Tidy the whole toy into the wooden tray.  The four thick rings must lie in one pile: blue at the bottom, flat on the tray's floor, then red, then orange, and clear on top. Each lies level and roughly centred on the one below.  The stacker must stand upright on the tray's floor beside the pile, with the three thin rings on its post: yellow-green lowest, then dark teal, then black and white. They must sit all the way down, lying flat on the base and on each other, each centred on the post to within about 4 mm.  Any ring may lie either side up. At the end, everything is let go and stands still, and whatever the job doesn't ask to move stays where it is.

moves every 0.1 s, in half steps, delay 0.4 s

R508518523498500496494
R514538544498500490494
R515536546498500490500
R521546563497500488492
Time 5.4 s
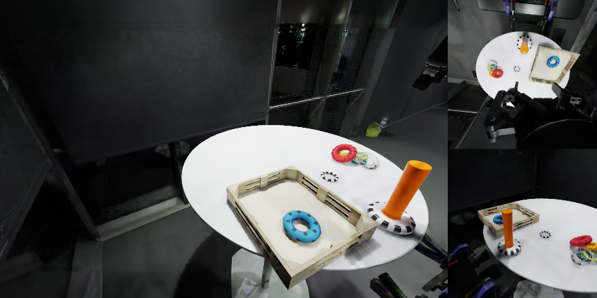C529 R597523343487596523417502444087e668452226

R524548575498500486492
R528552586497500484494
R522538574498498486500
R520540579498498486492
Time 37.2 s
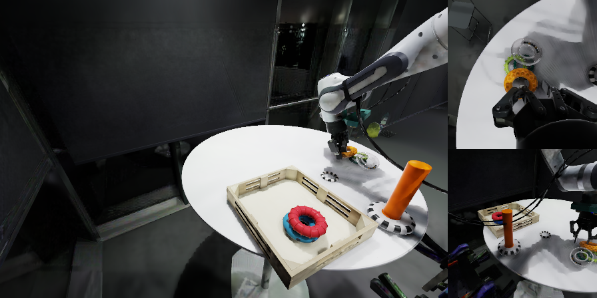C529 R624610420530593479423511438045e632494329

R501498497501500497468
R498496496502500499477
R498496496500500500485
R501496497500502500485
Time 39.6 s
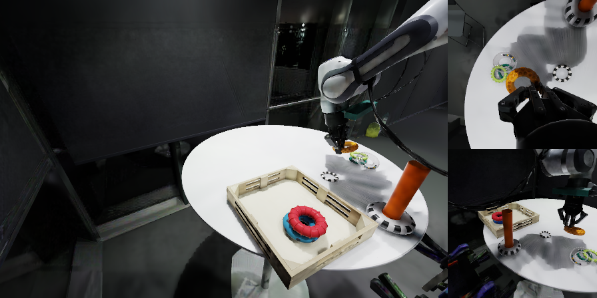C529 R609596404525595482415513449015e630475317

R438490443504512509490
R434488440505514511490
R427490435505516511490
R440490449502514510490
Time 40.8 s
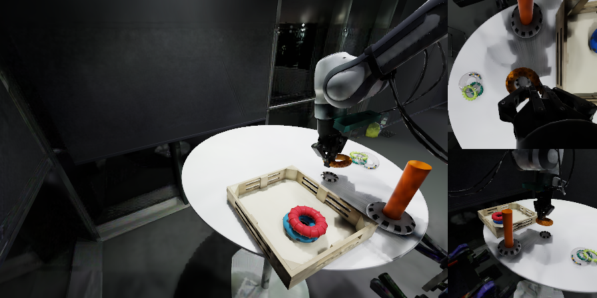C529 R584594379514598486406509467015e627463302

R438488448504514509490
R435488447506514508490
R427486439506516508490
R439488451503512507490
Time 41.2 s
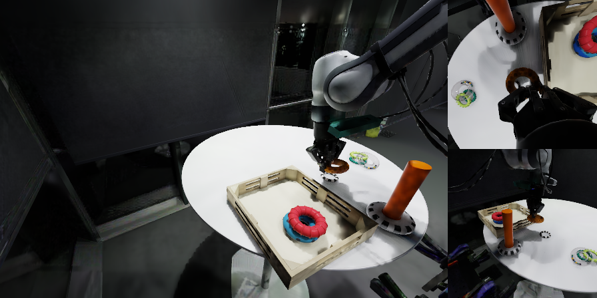C529 R576593370511599487404507473015e626460298

R436488449503512507490
R435488447504514509490
R428488441506516508490
R439488451503514507490
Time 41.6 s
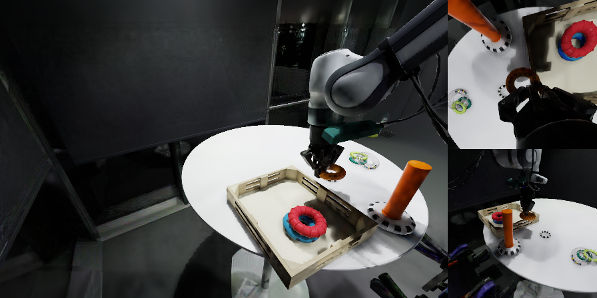C529 R568593362509599490402506480015e625458293

R436486449503514507490
R433486448504514509490
R426486442506516508490
R437488452503512507490
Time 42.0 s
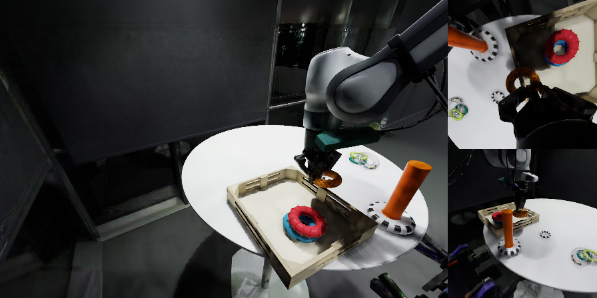C529 R560592354506600493401505486015e623457289

R439488451503512507490
R445488458503512507490
R447490463503512505490
R451490466503510505490
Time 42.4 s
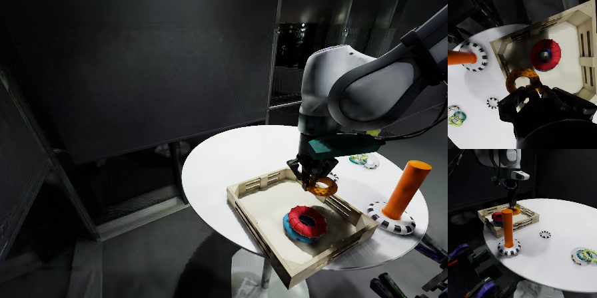C529 R551591346504600496400503493015e622456286

R455490470503508505490
R461490479502506504490
R468492484502506504490
R473492489502504504490
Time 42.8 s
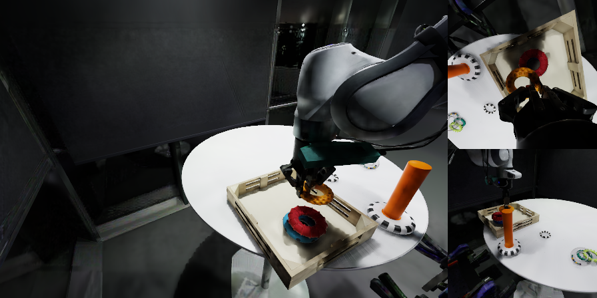C529 R545590339502600497400502498015e621455283

R473492490502504504490
R473492490
R473492489503504501490
R473492490
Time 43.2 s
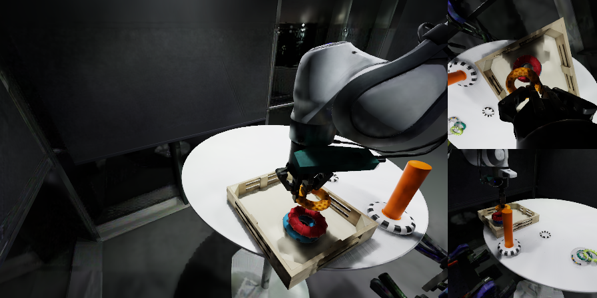C529 R541590336501600499400501501015e620455282

R478492495
R480492500
R485492505
R486492507
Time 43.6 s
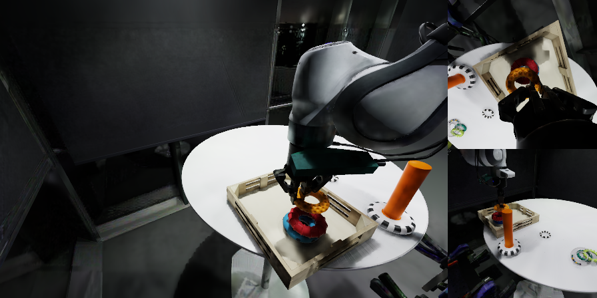C529 R540590334501600499400501503015e619455281

R486492507
R486492507
R486494507
R487496506
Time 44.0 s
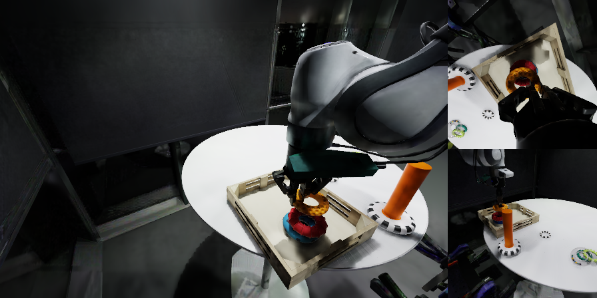C529 R539590333501600499400501504015e619455281

R491498504
R495500504
R499504503
R501504502
R501506502
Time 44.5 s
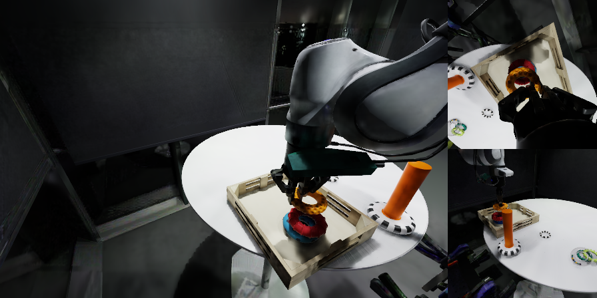C529 R537589333500600500400500503015e619455280

R501506502
R500506500
R500504500
hold
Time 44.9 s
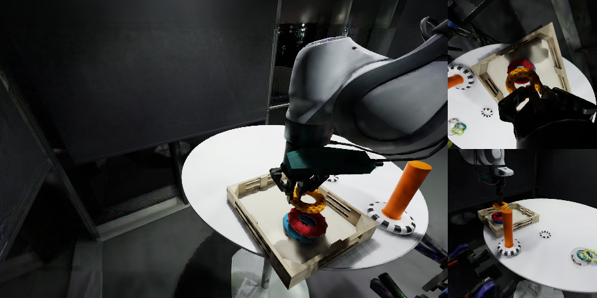C529 R537588334500600500400500503015e619455280

hold
hold
hold
hold
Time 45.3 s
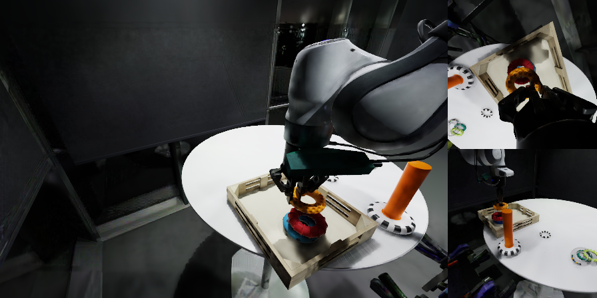C529 R537589334500600500400500503015e619455281

hold
R502508490500500504490
R505518482500500509490
R509530476499500512490
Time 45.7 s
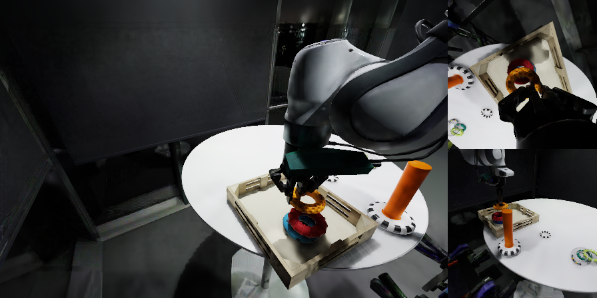C529 R537589334500600500400500503015e619455281

R509538472500500513490
R509540476499500512490
R507538481498500510490
R504528489500500509490
R501522493500500509490
R500512496499500507490
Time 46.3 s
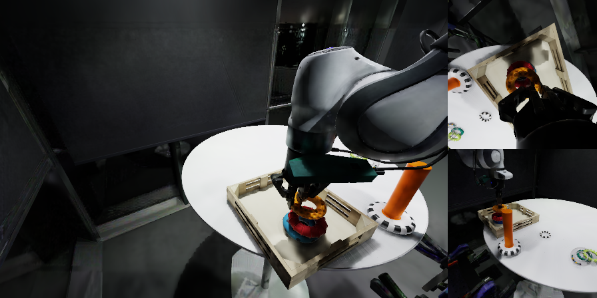C529 R538593331498600500400498503015e618455282

R502506495499500507490
R500504496499500507490
R500502496499500507490
R500502496499500507525
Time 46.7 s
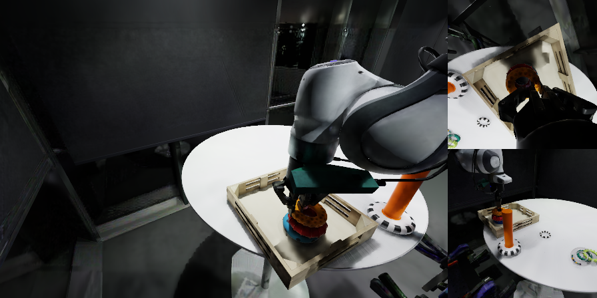C529 R538597330497600500400497503015e617456283

R502502495500500504525
R505500496502500504525
R503498496501500502516
R504496498500500500506
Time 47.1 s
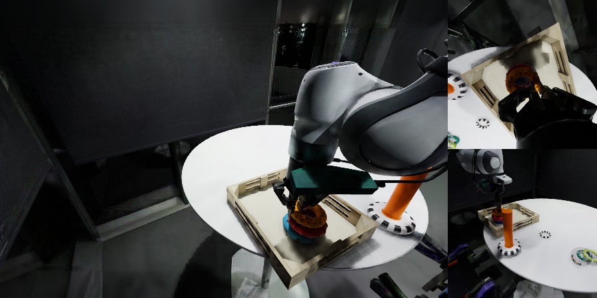C529 R538597330495600499400495504015e617456283

R504494498
R502494499
R502494499
R502496499
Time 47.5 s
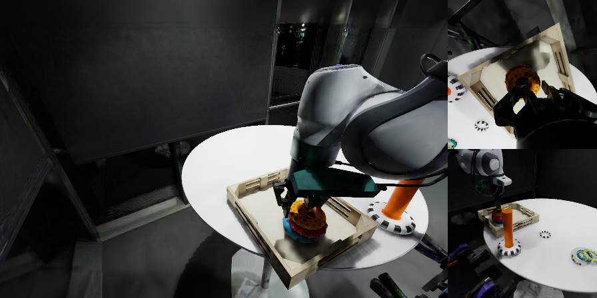C529 R538598330494600499400494504040e617456283

R504496498
R504498498
hold
R504484498
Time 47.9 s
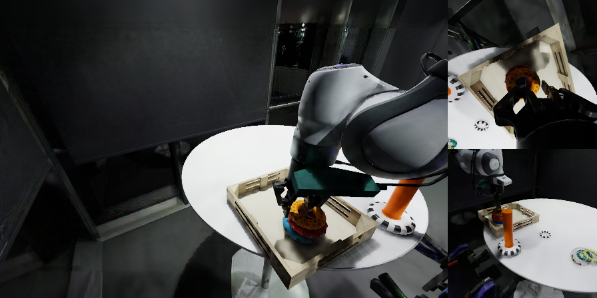C529 R538597330494600499400494504040e618456283

R504466498
R519444513501500497500
R537426527503500496500
R558438543504500494500
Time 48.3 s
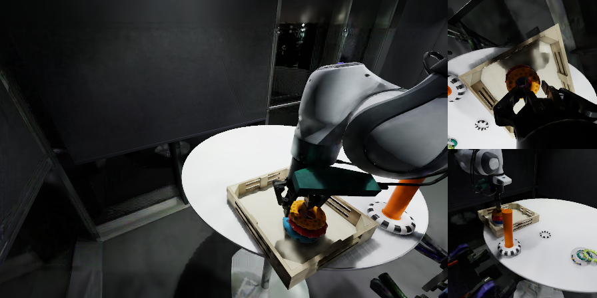C529 R538597330494600499400494504040e619455282

R576456557506500493500
R585478562506500490500
R570492549505500491500
R568502550506498490500
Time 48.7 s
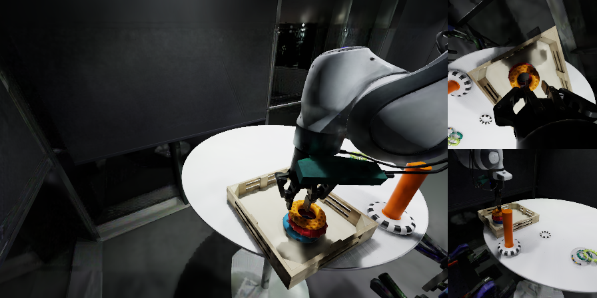C529 R541589332495600500400495504040e622453279

R567506552506498490500
R576506562508498489500
R562504552507498492500
R566504555507498492505
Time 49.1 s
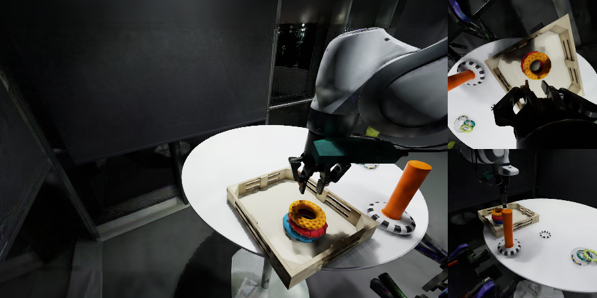C529 R552586340498600502400498505040e627451278

R567506557507496492505
R575506564507496492500
R561506555507498492500
R563506559508498494500
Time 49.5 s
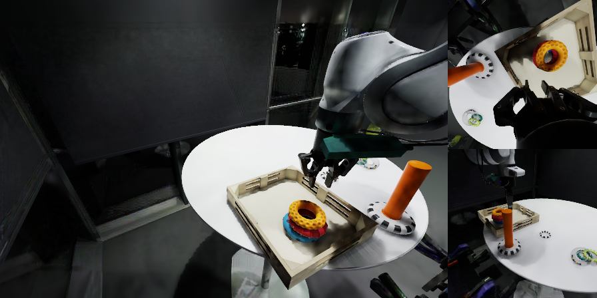C529 R561587347502600504400501505040e629451279

R564508560508498494500
R571510566508496494500
R558510557508496494500
R560512560508496494500
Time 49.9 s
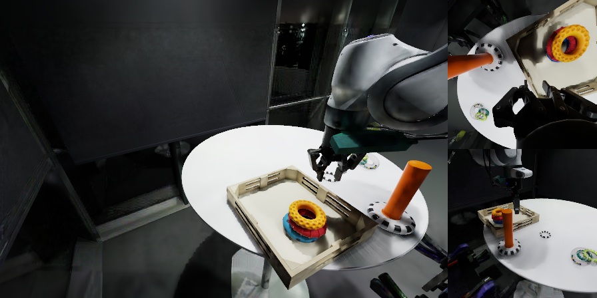C529 R571587354505600506400505506045e631450280

R559514563510496493500
R566516570510496493500
R554518563508496494500
R558522566508496494500
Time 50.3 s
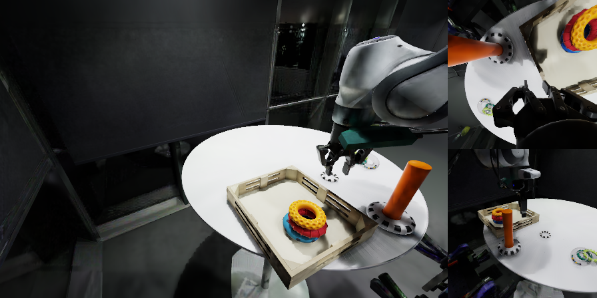C529 R581588361508599507400508506045e632451282

R559524569508496494500
R565524577510496493500
R552522568508496494500
R554522572507496492500
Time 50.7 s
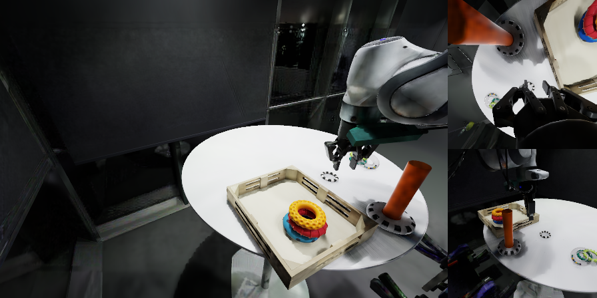C529 R591588368511599510401510506045e634451283

R554520576507496492500
R561522586509496491500
R550520578507496492500
R554522581507496492500
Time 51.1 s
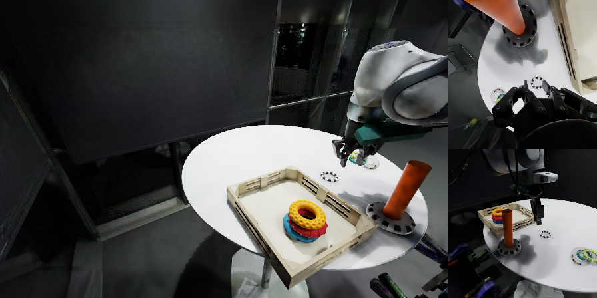C529 R601590375513598512401513507045e635451286

R557522584509496491500
R564524589509496491500
R553522579509496491500
R552522577507496492500
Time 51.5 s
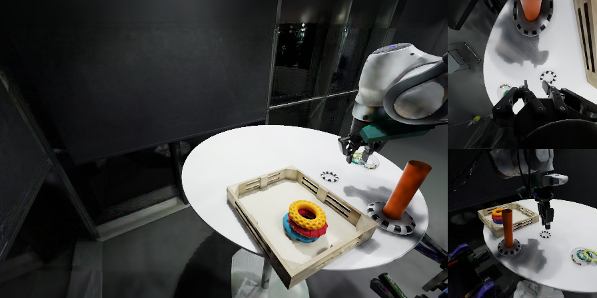C529 R610590382516598513401515507045e636453289

R549522574507494492500
R546522573507494492500
R541520569507494492500
R536520562507494492500
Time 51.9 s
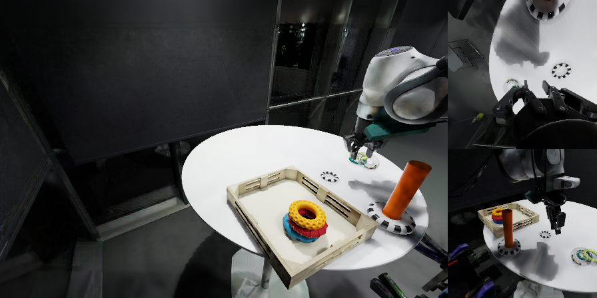C529 R619592389519597515402518509045e636454293

R527518556506494493500
R521518550506494495500
R518516547506496495500
R517516545506496495500
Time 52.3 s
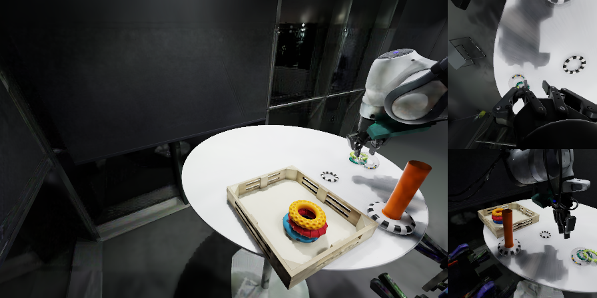C529 R626593395521596517402520509045e636456296

R517516545506494495500
R517516545506494495500
R517516545505494496500
R513514541505494496500
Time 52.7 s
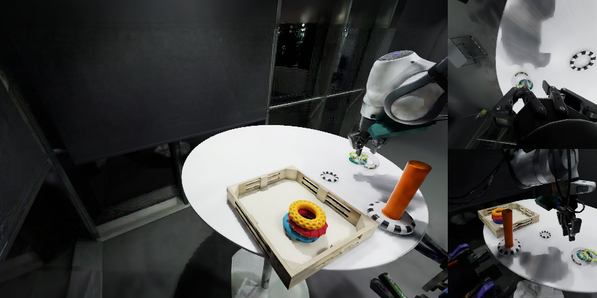C529 R628593397522596517403520509045e636457297

R509514538505494496500
R503514534505496496500
R501514530505496496500
R501514530505496496500
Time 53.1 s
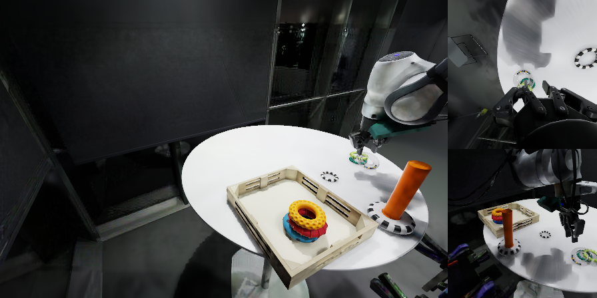C529 R631593399522596518403521509045e636457298

R501514530505496496500
R501512526503496496500
R500510520
R501506511
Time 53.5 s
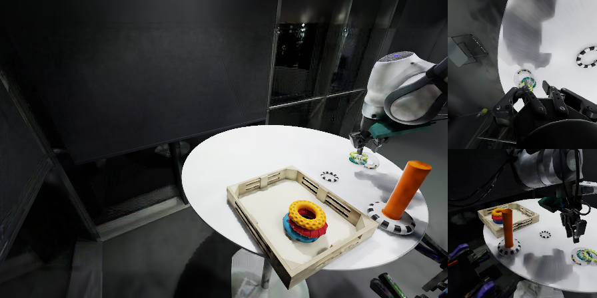C529 R631594400523596518403522508045e636458299

R500500504
hold
R499496498
R500496496
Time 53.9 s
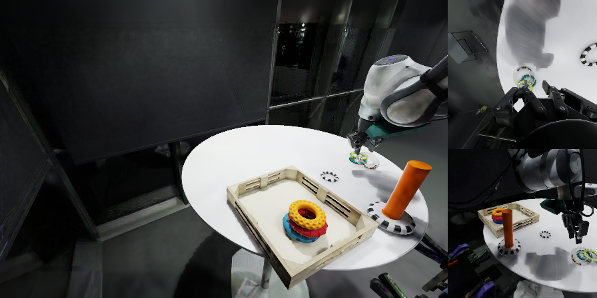C529 R631595403524595520403523506045e635460301

R500496496
R499496494
R499496494
R497496495
R497496495
R497496495
R503514496500500504500
R508530498500498509500
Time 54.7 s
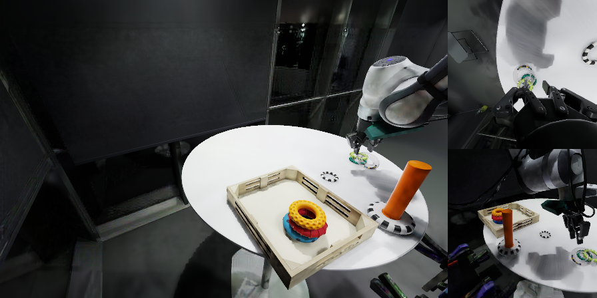C529 R631595404524595520403523507045e635460303

R514552502499498512500
R520570504497496512500
R517576508496496511500
R511574510497496508500
R502558510497496504500
R496542511
R493526512
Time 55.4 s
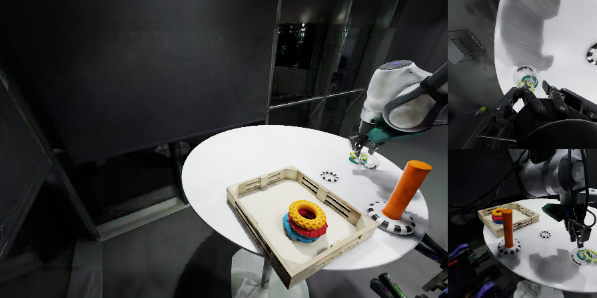C529 R634601404520596521402519507045e637462305

R493516514
R495512513
R497512512
R498514510
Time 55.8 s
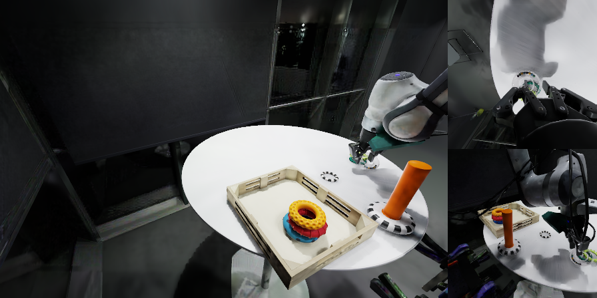C529 R635607404518596520402518506045e637465309

R497512508
R498508505498500501460
R499504503500500500460
R500498500500500500460
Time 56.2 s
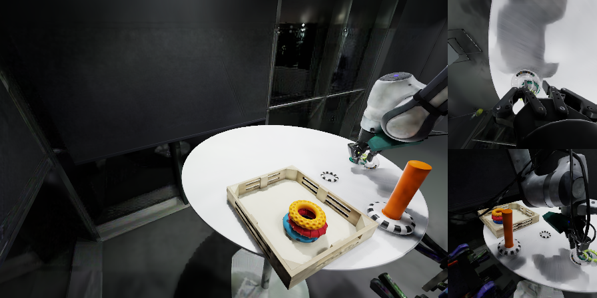C529 R635608405518596520402517506045e637466310

R501496497500500500468
R500496496500500500476
R500496496500500500477
R500496496500500500477
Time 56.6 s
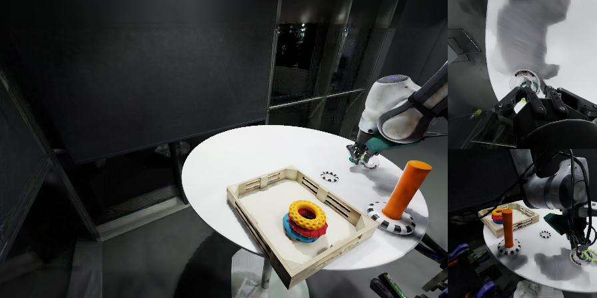C529 R635609406518596520402517505023e636467311

R500496496
R500496496
R500496496
R500496496
R500482496
R500468496
R489442485498500501490
R478422473496500500490
R459424451488498499490
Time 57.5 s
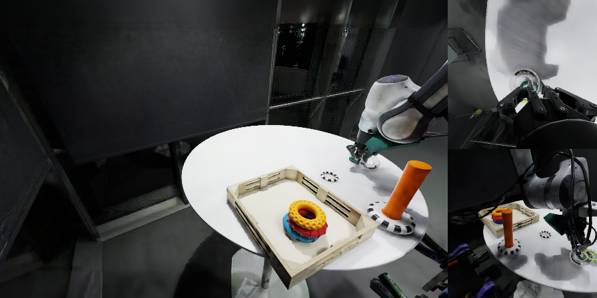C529 R634609406517596520402517505023e636467310

R442434434486498498490
R433448423484496499490
R429464421486496498490
R431474420486498498490
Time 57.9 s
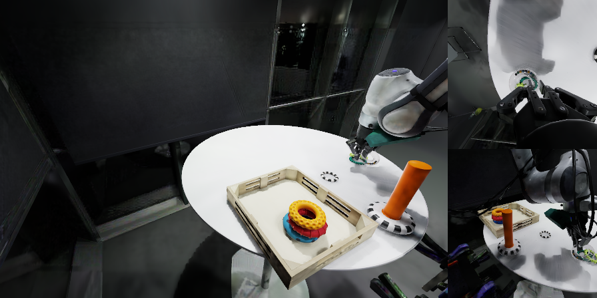C529 R632601406517596520402517505023e636463307

R434480421486500498490
R456486439490502498490
R455486442490504498490
R453486438489504496490
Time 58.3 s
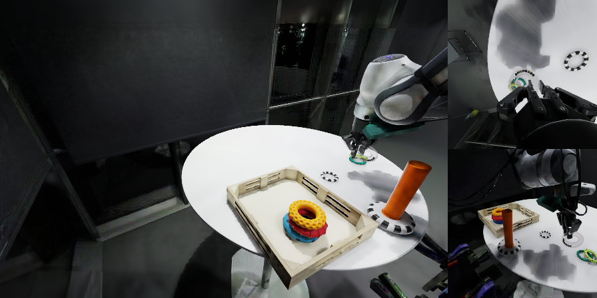C529 R620595397517597515402517499023e636459300

R443484432488504497490
R454484444492504497490
R450484442492504497490
R449484440491504495490
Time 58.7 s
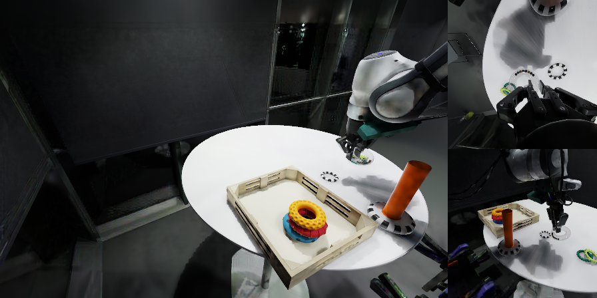C529 R612594391517598511402518497023e634457296

R441484433489504496490
R456486445492504497490
R452484445492504497490
R451484443491504495490
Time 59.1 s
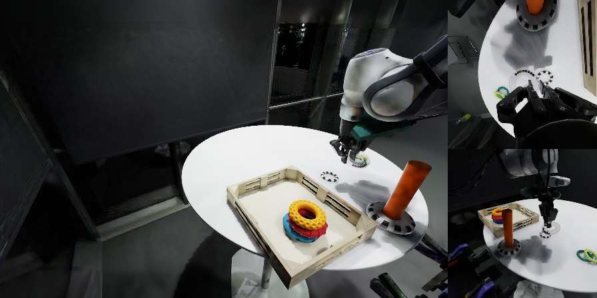C529 R602592382518598507402519494023e632456293

R442484439488504494490
R455486451491504495490
R449484453491504495490
R447484454491504495490
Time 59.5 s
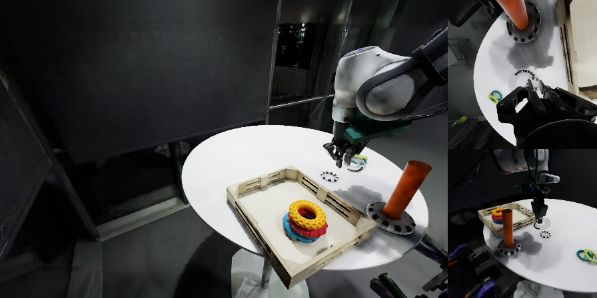C529 R593591374519598503402519491023e630455291

R438482448491504495490
R451484461493504494490
R447484459493504494490
R444484456492504493490
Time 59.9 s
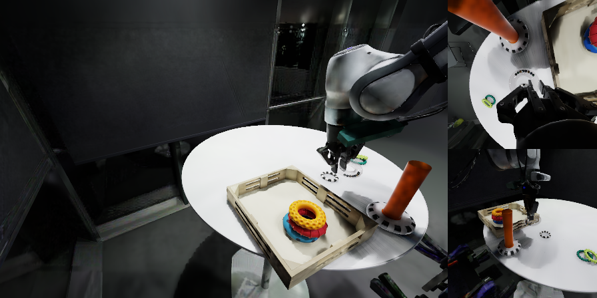C529 R584590366519598499403519489023e628455289

R436484449490504494490
R449488462493504494490
R444492460493504494490
R441494459490506494490
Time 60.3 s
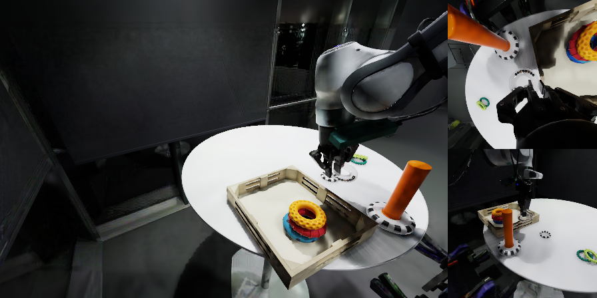C529 R575589359520598496403520486023e626455287

R431494453489506492490
R444498467492506493490
R440498467492504493490
R438498463489504492490
